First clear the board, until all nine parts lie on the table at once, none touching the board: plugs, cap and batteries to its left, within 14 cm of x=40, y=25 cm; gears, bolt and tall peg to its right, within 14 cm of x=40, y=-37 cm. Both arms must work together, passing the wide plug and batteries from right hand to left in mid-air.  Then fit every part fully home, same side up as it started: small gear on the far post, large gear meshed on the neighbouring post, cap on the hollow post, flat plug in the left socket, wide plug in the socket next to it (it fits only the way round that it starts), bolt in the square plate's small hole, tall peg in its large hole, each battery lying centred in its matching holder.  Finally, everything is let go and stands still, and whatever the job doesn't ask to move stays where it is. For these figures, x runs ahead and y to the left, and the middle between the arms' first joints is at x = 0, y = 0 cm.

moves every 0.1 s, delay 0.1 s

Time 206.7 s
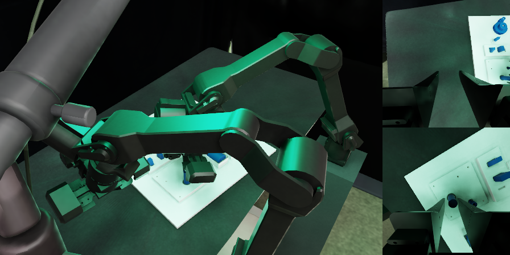C539 R500658385481598493475502597025 L454636353467587536574500568040

R500493500
R500487500
R501485500
R500490500
R500492500500499500514
R500491500500500500514
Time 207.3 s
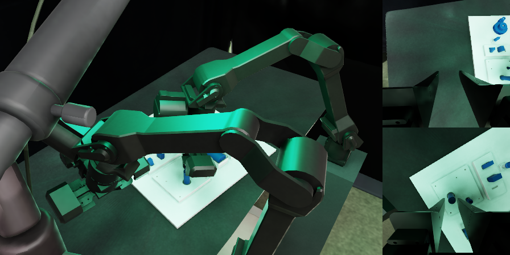C539 R500653385481598493475502597030 L454636353467587536574500568040

R501495500500500500505
R500498500
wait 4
R501497505
R503488516499503503500
R506476533498507507500
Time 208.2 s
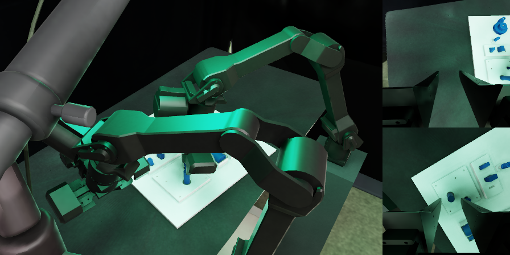C539 R500650387480598493476502597039 L454636353467587536574500568040

R512467547498509510500
R519463557497511512500
R527462560498512514500
R534464560499513515500
R539469555500513515500
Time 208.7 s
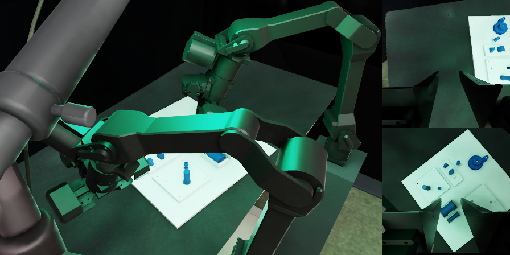C539 R508633412460592495493502600039 L454636353467587536574500568040

R541474548502513515500
R541480540503512514500
R536486531503510511500
R528492521502507508500
R516496512502504505500
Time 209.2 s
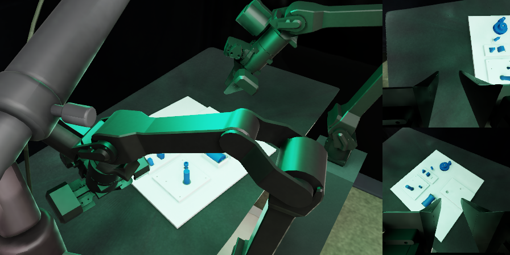C539 R527622433440580508514500599039 L454636353467587536574500568040

R507499505
hold
hold
hold
hold
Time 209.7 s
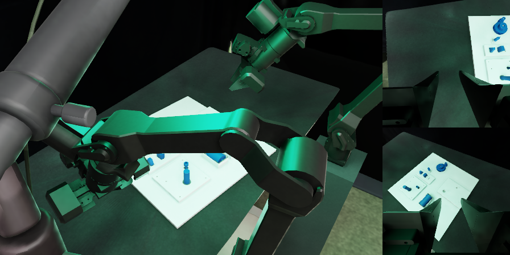C539 R530621435438578511516499599039 L454636353467587536574500568040

hold
hold
hold
hold
hold
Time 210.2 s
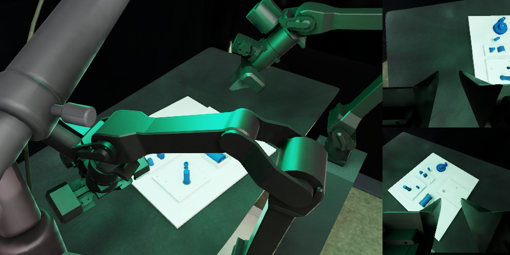C539 R530621435438578511516499599039 L454636353467587536574500568040

hold
hold
hold
hold
hold
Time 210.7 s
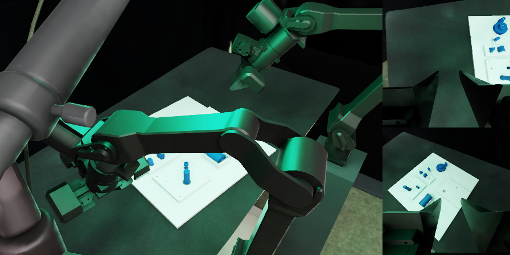C539 R530621435438578511516499599039 L454636353467587536574500568040

done
